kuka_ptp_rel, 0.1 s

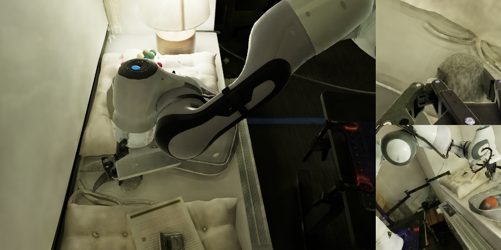R joints 3 54 12 -72 -5 137 70, 780 180 69, 18 16 -97, 83 50 24, 50. Camera 582 513 744, 8 -62 -78, -99 -13 0

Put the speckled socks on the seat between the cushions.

PTP_REL {A1 0.08, A2 0.44, A3 -0.07, A4 0.32, A5 -0.01, A6 0.13, A7 0.07}
GRIP(11.8)
